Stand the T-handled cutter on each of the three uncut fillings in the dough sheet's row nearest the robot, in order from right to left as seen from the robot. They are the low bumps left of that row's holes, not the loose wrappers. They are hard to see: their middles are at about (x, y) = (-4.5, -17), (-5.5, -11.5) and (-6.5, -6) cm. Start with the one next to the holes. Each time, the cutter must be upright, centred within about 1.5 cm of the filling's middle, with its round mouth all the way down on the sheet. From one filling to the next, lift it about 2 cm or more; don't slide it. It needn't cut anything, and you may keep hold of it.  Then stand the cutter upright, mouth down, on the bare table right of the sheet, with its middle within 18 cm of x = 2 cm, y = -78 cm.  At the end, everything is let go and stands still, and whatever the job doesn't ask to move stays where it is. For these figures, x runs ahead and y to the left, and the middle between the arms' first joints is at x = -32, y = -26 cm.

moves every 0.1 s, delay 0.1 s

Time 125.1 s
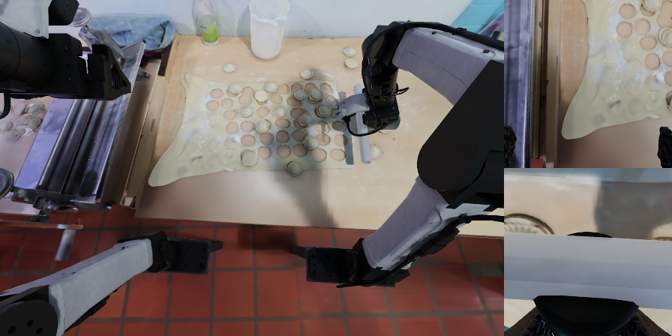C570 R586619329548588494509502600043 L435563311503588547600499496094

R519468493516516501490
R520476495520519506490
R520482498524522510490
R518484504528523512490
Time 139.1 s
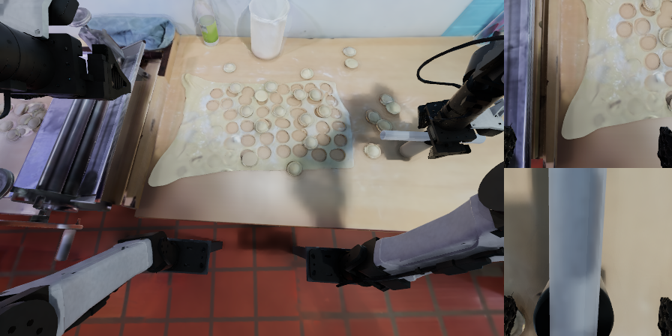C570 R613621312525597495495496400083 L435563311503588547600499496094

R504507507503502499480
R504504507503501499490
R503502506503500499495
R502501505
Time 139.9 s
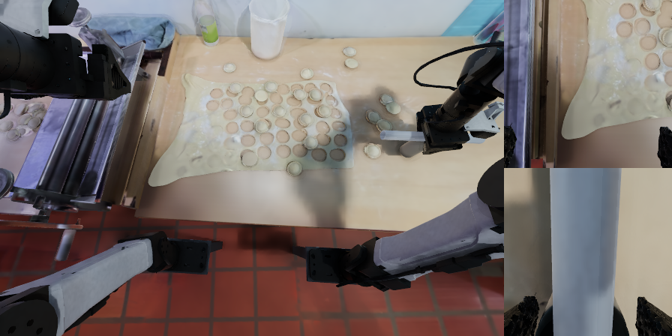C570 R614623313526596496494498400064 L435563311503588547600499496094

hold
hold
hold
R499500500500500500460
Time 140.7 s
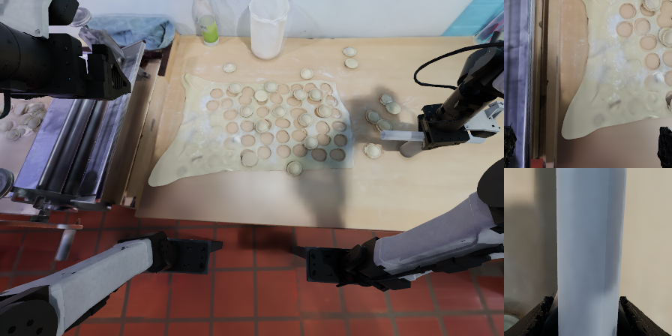C570 R614623314527596497494498400043 L435563311503588547600499496094

R499500499500500501460
R502485502501501498490
R506469505503501496490
R495457505504498496490
R486445505504495496490
R462446505505485495490
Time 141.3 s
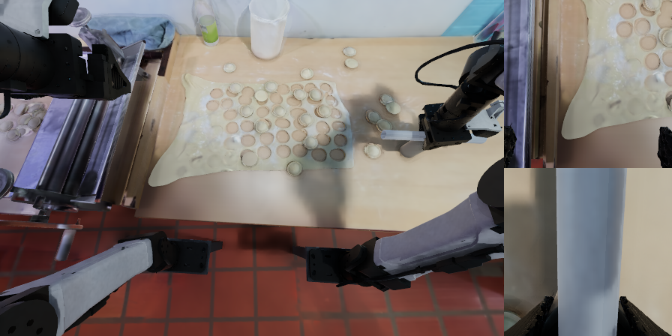C570 R613621313525597495495496400043 L435563311503588547600499496094

R441447505506477495490
R428455503507469495490
R426469498504465497490
R432480497502464497490
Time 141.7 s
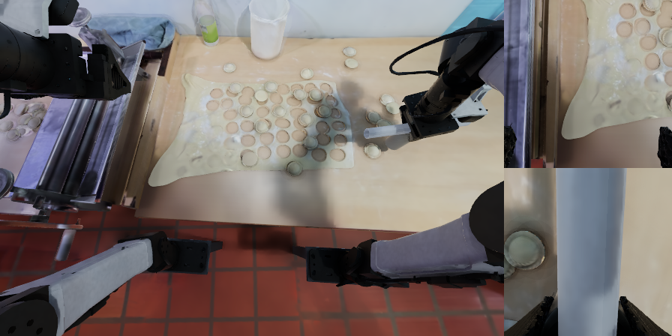C570 R591612314527596506522500402043 L435563311503588547600499496094

R436483500503463498490
R439481503505462498490
R440478505507462499490
R441477508508462499490
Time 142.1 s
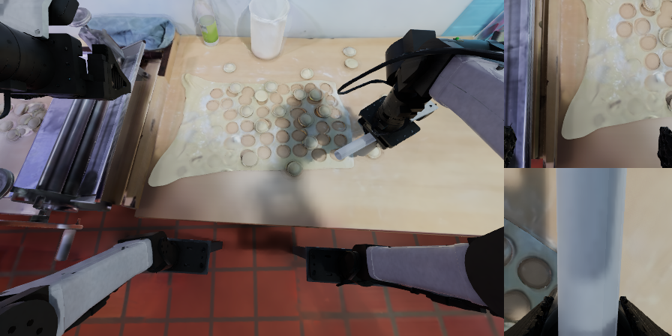C570 R569613311523597510556495418043 L435563311503588547600499496094

R440478509509462500490
R439480510509462500490
R439480509509462501490
R437479509509461502490 L497500500
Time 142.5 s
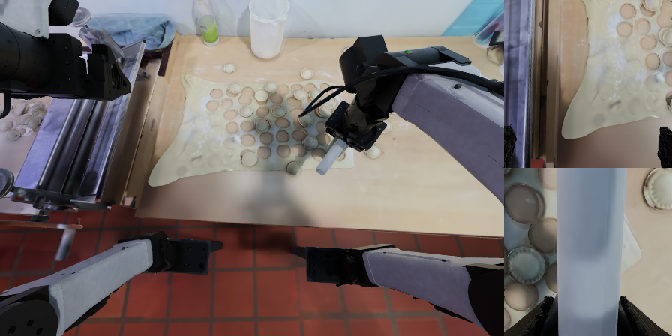C570 R550613311517597518583496445043 L435563311503588547600499496094

R436478509510461502490 L494500500
R433478509510461503490 L487500501
R430478510510461504490 L481500501
R426477512509461504490 L476500502
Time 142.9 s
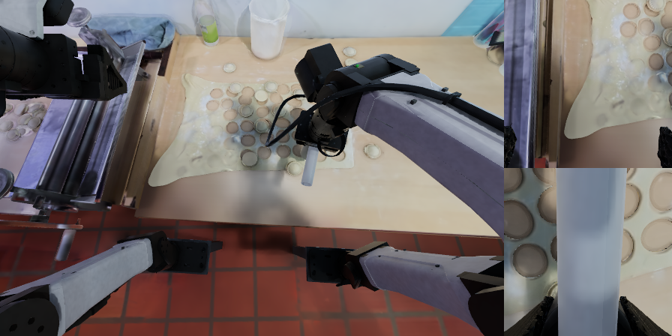C570 R531613309508597522598496481043 L431563310501588547600500498094

R420477514509461505490 L474499504500503499500
R413475517509462506490 L472498504501504499500
R408474515509463507490 L471497504501505499500
R413477512508470507490 L473497503501506499500
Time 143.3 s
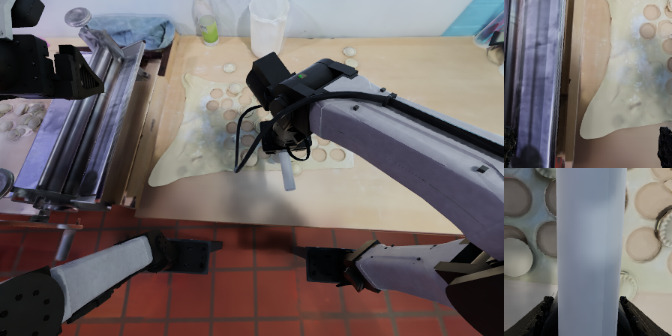C570 R508613308499597522598496519043 L420564311499589546600500501094

R419480509506477507490 L474497503501506499500
R434485506505486506490 L478498502500506498500
R444487506504493505490 L481498501500506498500
R461492503503497504490 L488498501500506498500
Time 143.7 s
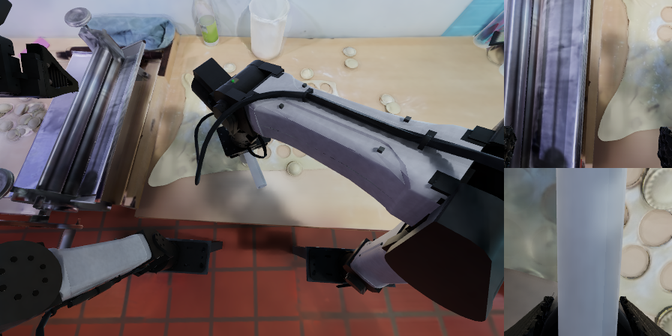C570 R488616308494598521593497537043 L410563312499588547600501500094

R472494503502499504490 L493498501500505498500
R483490505503500504490 L500498500500505497500
R486484508504501505490 L502498500501504497500
R486480509505501506490 L504499499500503497500
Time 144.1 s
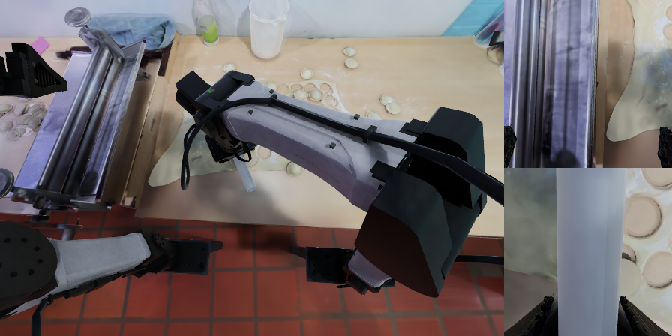C570 R484620306496598519592496538043 L407563312500588547600501497094

R486478509505500506490 L504499500500502497500
R486479508505500506490 L504500499500502497500
R486478509505500506490 L503499500500502497500
R487481508505500506490 L503499500
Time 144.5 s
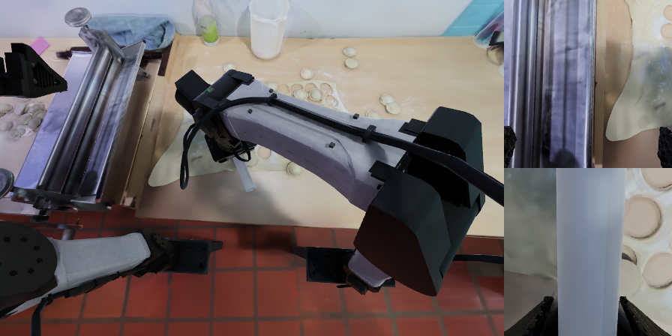C570 R483618307495598520593497538043 L408563312502588547600500496094

R491486505504500504490
R495492501502500502490
R497494501
R498494502
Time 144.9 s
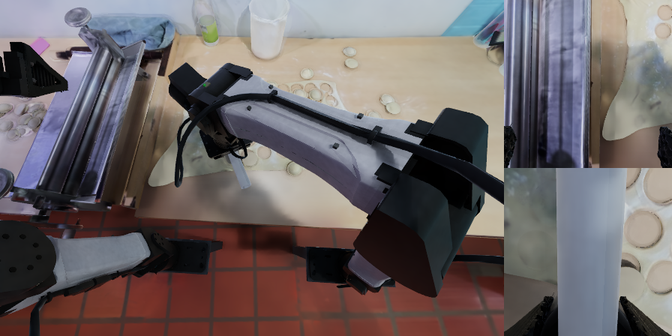C570 R481616308492597522593499538043 L408563312504588547600498495094

R500496502
R500497501
R500497501
R500497501
R500497501
R500497501
R500497501
R500497501
R500497501
R500497501
R500497501
R500498501
R500498501
R500498501
R500504502
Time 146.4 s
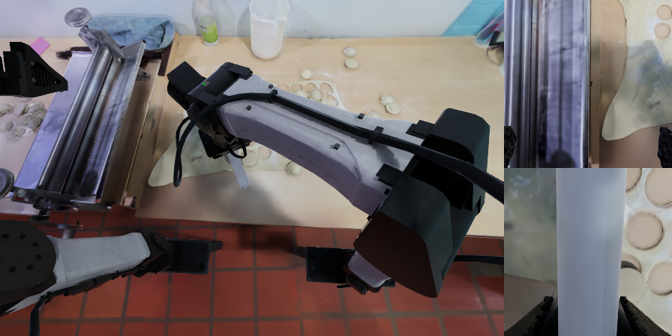C570 R481615308492597522593499538043 L408563312504588547600498495094

R500511503
R500517503
R501523502
R503528500
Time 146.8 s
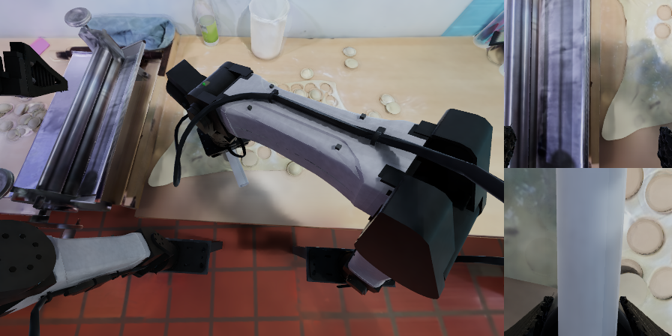C570 R479615310490596525593500538043 L408563312504588547600498495094

R505530499498500498490
R505529499
R504530499
R504530498498499497490
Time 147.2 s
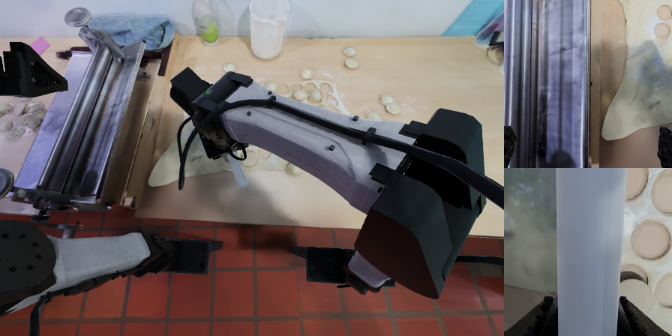C570 R479619310489596525593501538043 L408563312504588547600498495094

R504531498498499497490
R505529498497500497490
R505527498497500497490
R505524497497500496490
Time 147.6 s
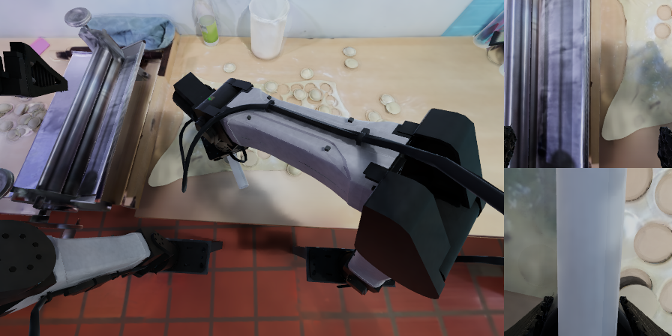C570 R479620310488596526593501538043 L408563312504588547600498495094

R506524497497499496490
R507525496496500496490
R507525496496500496490
R506522496496499496490
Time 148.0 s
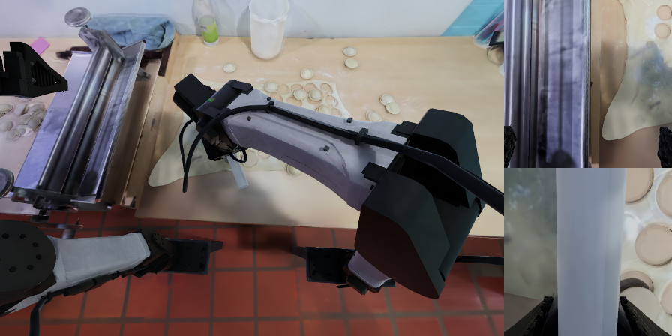C570 R479622310489596526593501538043 L408563312504588547600498495094

R503517497497499497490
R502515498497499497490
R502515498497499497490
R502515498498499497490
R502504497498499497490
R502493497498499497490
R503478498497500497490
R503463498498500497490
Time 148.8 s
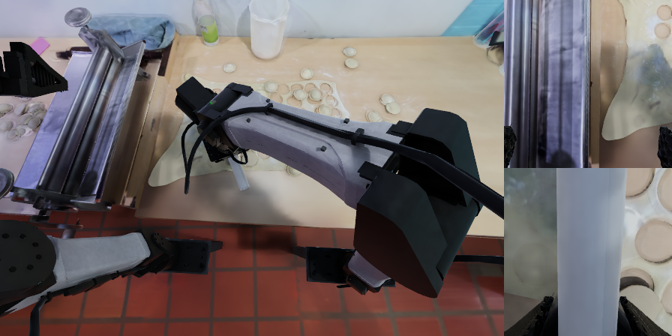C570 R479622310490596525593500538043 L408563312504588547600498495094

R492456498
R480451497
R469465498
R463482493
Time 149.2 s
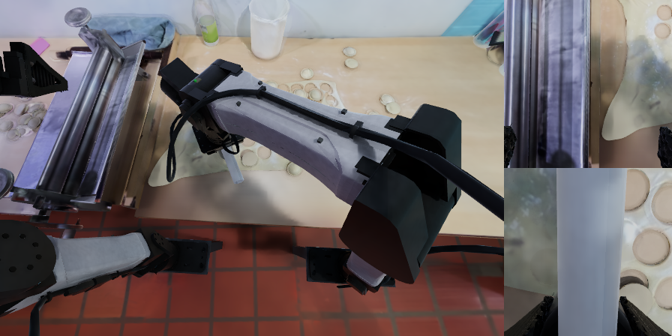C570 R473613312490596525592500538043 L408563312504588547600498495094

R475502489498501498490
R488512491498502498490
R501510495
R503508498
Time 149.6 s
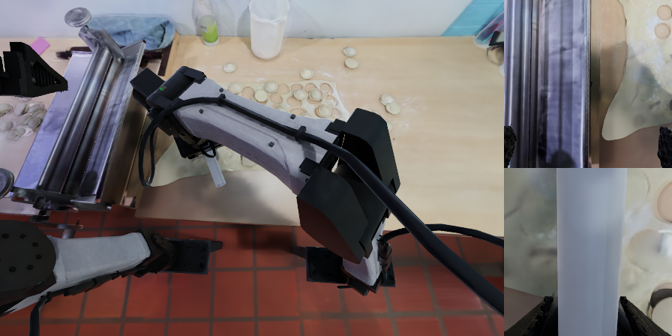C570 R466619309492597522592498540043 L408563312504588547600498495094

R502506500
R500503502502502502490
R499502503502502502490
R499505503502502502490
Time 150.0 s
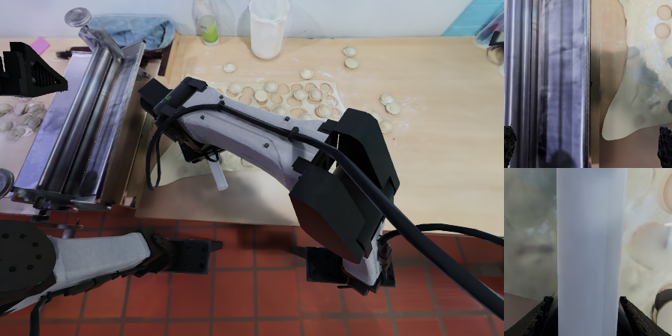C570 R467622308493597522592498540043 L408563312504588547600498495094

R498509503502502502490
R498512503
R498512503
R498512503
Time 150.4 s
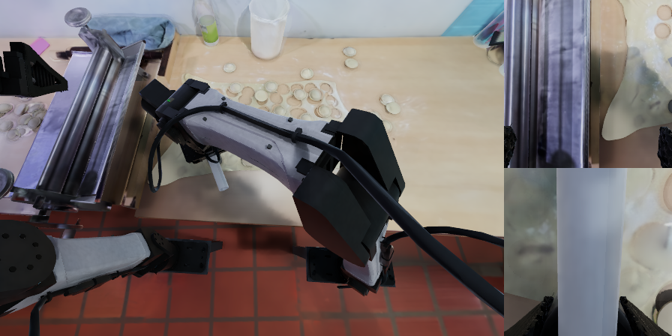C570 R467623308492597523592499540043 L408563312504588547600498495094

R498512503
R498512503
R498512503
R498512503
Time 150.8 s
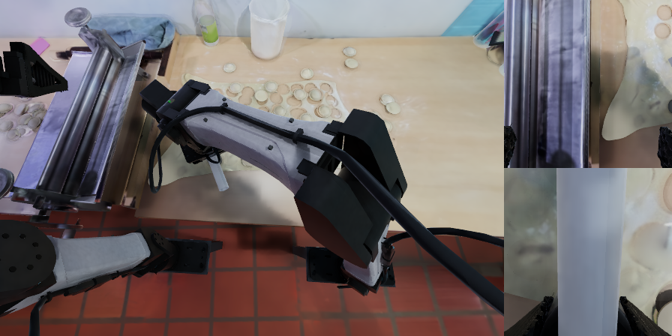C570 R467623308492597523592499540043 L408563312504588547600498495094

R498512503
R498512503
R498501503
R498491503
R497476503
R497461503
R487453502
R480449498
R471463494
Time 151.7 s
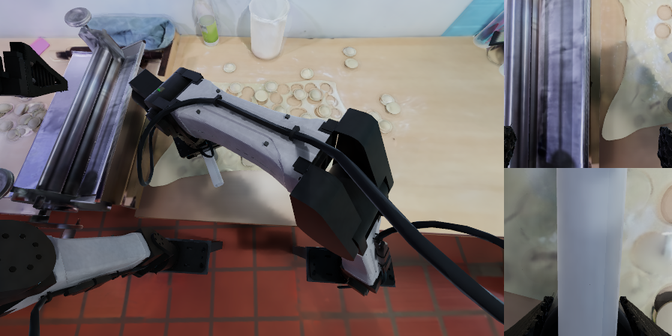C570 R462615312490596524592500539043 L408563312504588547600498495094

R468481487
R480503484497501496490
R493515485497501496490
R506513491498502497490
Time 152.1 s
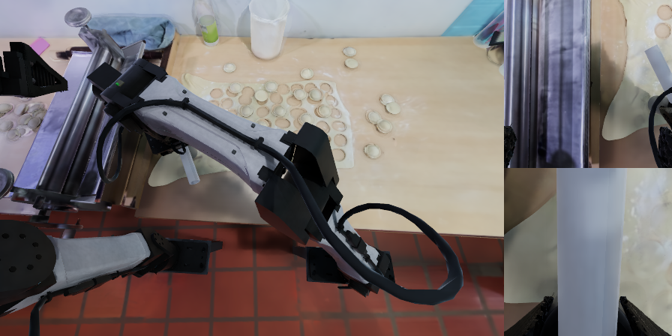C570 R450617309490597523591500541043 L408563312504588547600498495094

R506508496
R502501500502503502490
R498495502503502503490
R499499502503502503490
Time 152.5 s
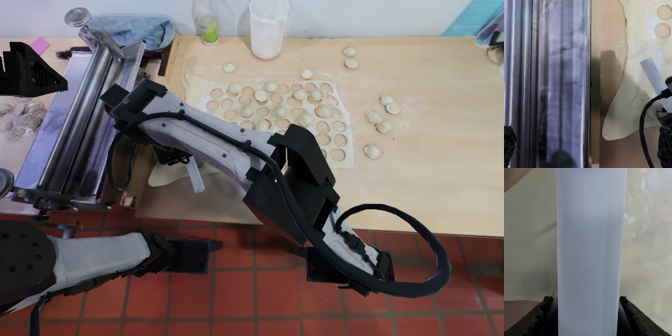C570 R453622307494598521591497540043 L408563312504588547600498495094

R499503503502502503490
R499506503502502503490
R498510503502502502490
R498509503502502501490
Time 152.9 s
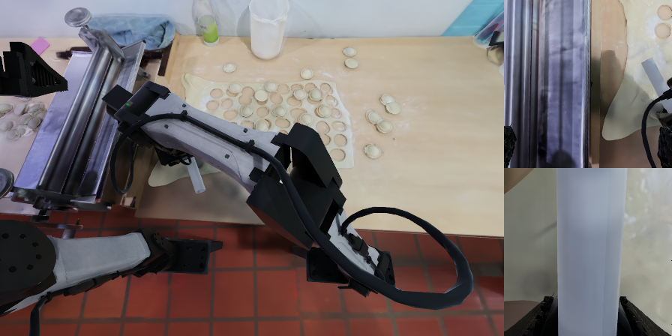C570 R453623307492597522592498540043 L408563312504588547600498495094

R498509503
R498509504
R498509504
R498509503
R498509503
R498509503
R498509504
R498497504
R498485504
R508469503
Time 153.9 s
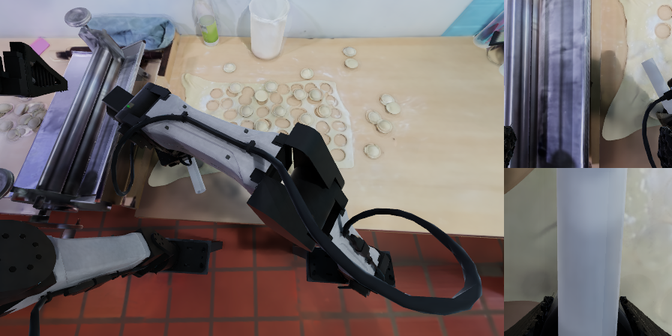C570 R453623307492597523591498540043 L408563312504588547600498495094

R518454502
R546453500
R570452500
R588453498502501503490
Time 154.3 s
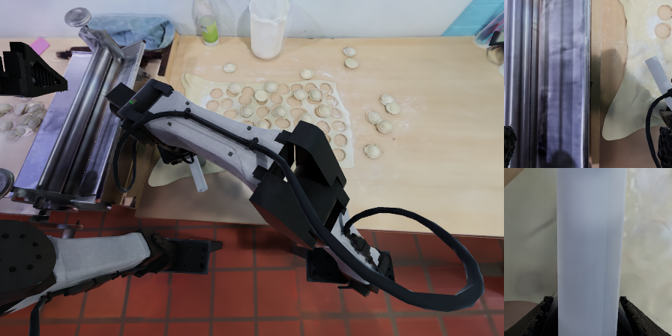C570 R462622307496598521592495538043 L408563312504588547600498495094

R585454501503500506490
R574459503505498509490
R568468501505495509490
R568474497504494507490
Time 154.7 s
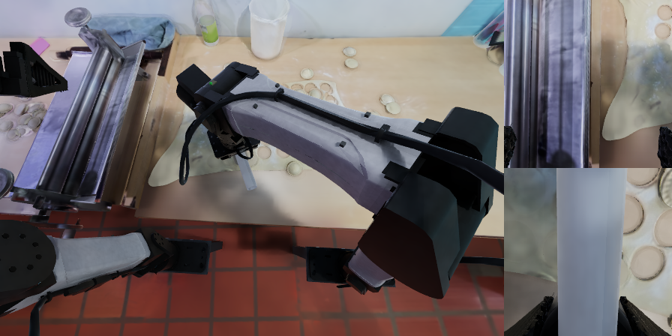C570 R493616307498598520594495533043 L408563312504588547600498495094

R569476497503494507490
R569476497504493507490
R569476497504493507490
R568478496504492506490
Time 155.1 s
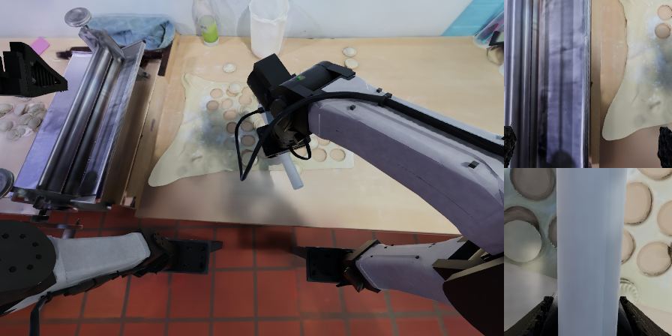C570 R519615307496598520595497531043 L408563312504588547600498495094

R567479496504491506490
R567482494503490505490
R567483492503490505490
R566484491503489505490
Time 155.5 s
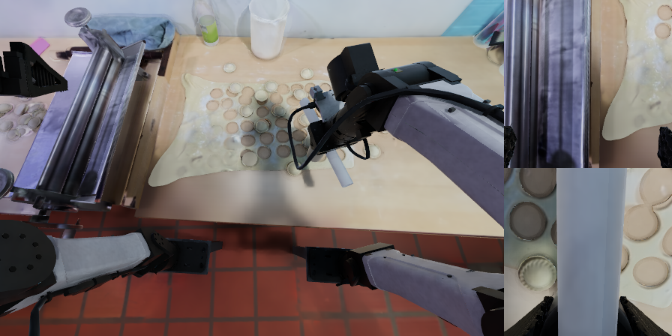C570 R546613309495598521596499529043 L408563312504588547600498495094

R565485488502488505490
R563485487502487506490
R560485488502487506490
R558484493503487506490
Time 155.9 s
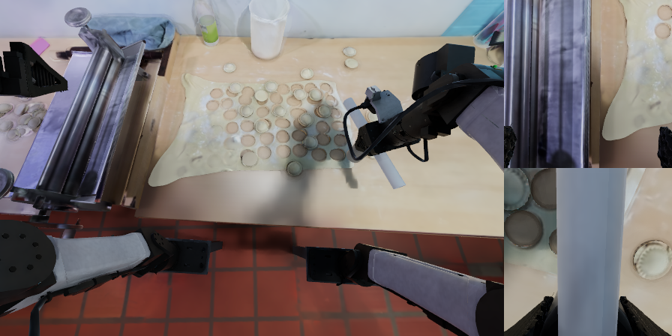C570 R573614306494598520596500528043 L408563312504588547600498495094

R557482499504487506490
R550484502506488506490
R544487502506488506490
R527497502506489506490
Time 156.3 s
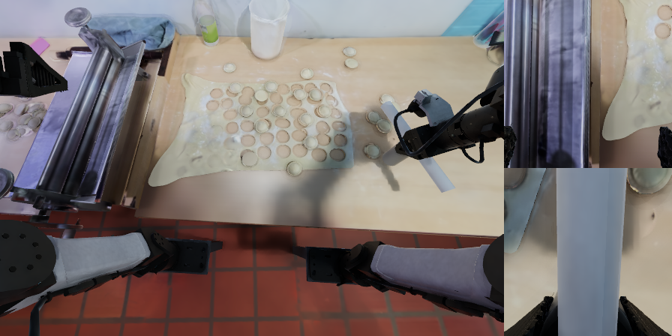C570 R597615305493598521595500530043 L408563312504588547600498495094

R515504502505490506490
R501505504506492506490
R493505507507493505490
R490503508507495505490
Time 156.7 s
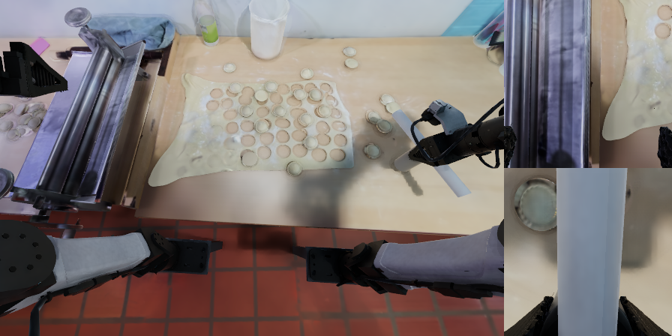C570 R604621304491598520594502535043 L408563312504588547600498495094

R487504505506496506490
R487503502504497507490
R486503501503497507490
R484506498501498508490
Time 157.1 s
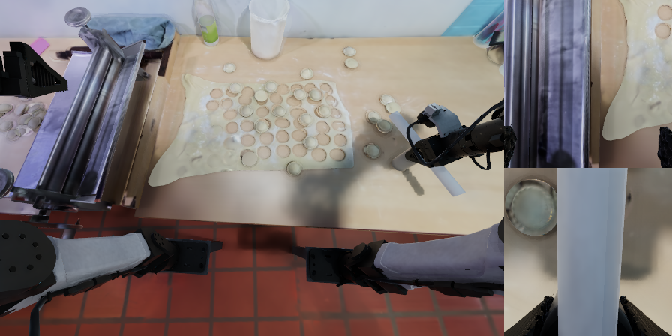C570 R604623305491597521593501536043 L408563312504588547600498495094

R483508496499498508490
R484508495499498508490
R485508495499498508490
R485508495499498508490
R484508495499498508490
R484508495499498508490
R485508495499498508490
R485508495499498508490
R485508495499498508490
R484501494500498508519
R483494493501499507519
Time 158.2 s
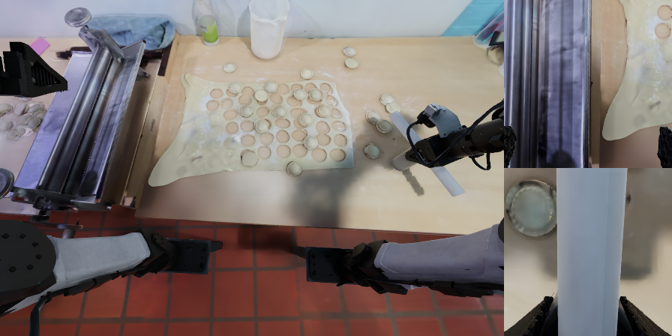C570 R604623305491597521593501536043 L408563312504588547600498495094

R483486493501499507529
R483476495501499507512
R485460496501498507509
R487443497502498506500
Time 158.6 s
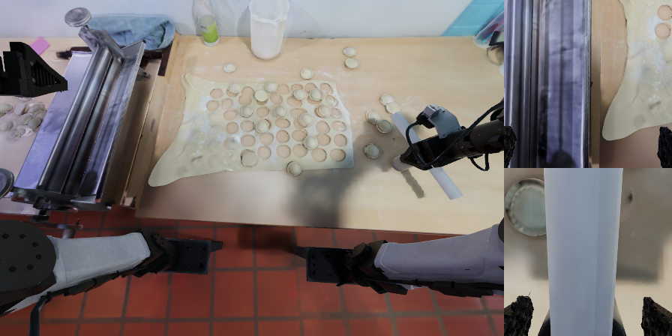C570 R604622304490597520593502536073 L408563312504588547600498495094

R491435498503498504500
R491437495503498503500
R489449491501498505505
R488459489500498505505
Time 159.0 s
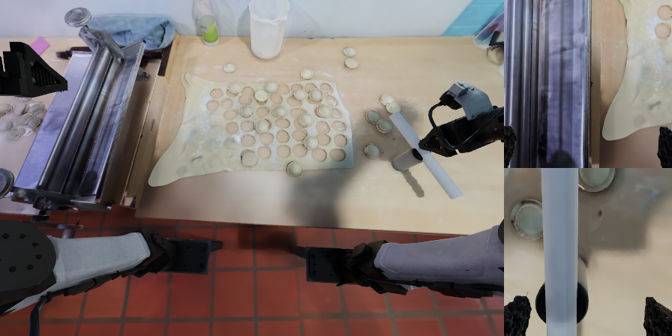C570 R608606309494597525593496537076 L408563312504588547600498495094

R485472487499498506500
R483481487498498507500
R482486487498498507500
R484486489499498506500
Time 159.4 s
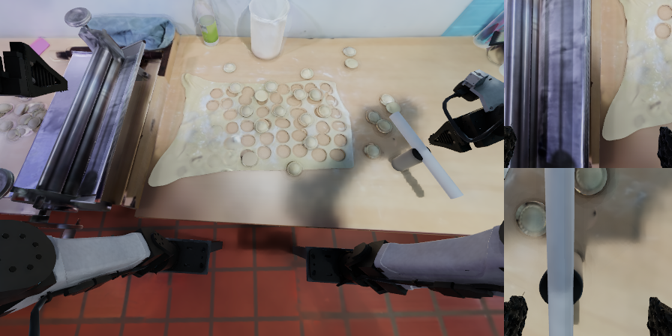C570 R608603308494597525593497537079 L408563312504588547600498495094

R485486491500498506500
R486486491500499506500
R486487492500499505500
R487490493500499505500
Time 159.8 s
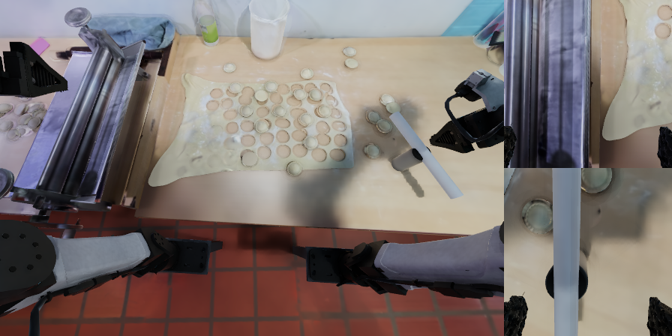C570 R607601307492597524593498537079 L408563312504588547600498495094

R489493495500499504500
R493496497
R497499498
R499500499
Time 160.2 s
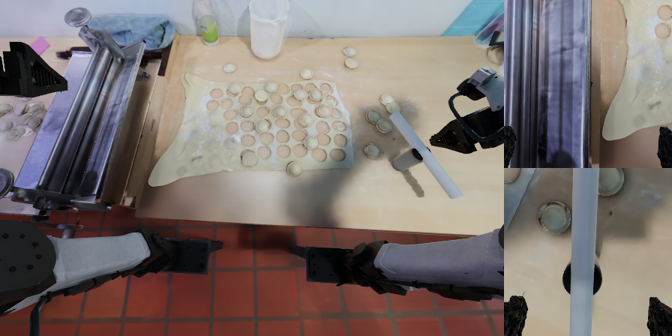C570 R604599305488596524592502538079 L408563312504588547600498495094

hold
hold
hold
hold
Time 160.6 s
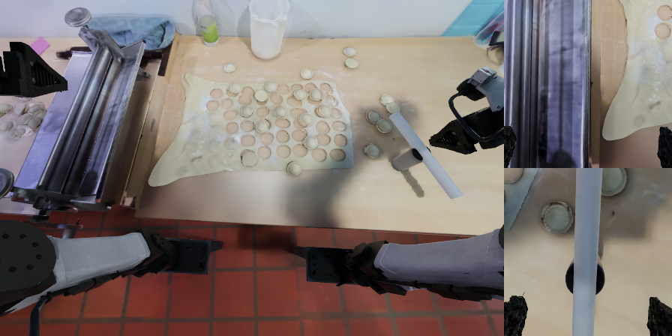C570 R604599305488596524592502538079 L408563312504588547600498495094

hold
hold
hold
hold
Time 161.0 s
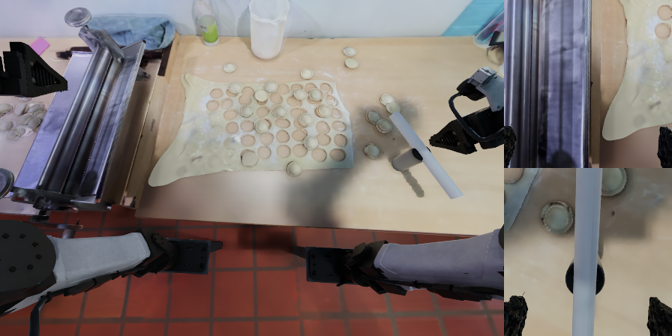C570 R604599305488596524592502538079 L408563312504588547600498495094

hold
hold
hold
hold
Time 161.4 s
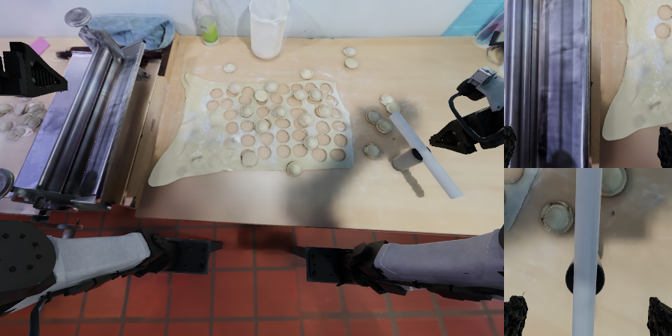C570 R604599305488596524592502538079 L408563312504588547600498495094

done
